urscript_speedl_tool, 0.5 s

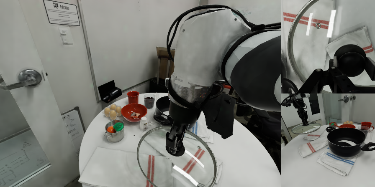R 113 308 256, 1 100 2, -62 2 -78, 47. Camera 480, 0 46 89, 100 -1 0

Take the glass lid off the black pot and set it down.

speedl(in_tool([0.111, -0.246, -0.005, -0.01, 0.00, -0.01]), a=5)
rq_move(238)
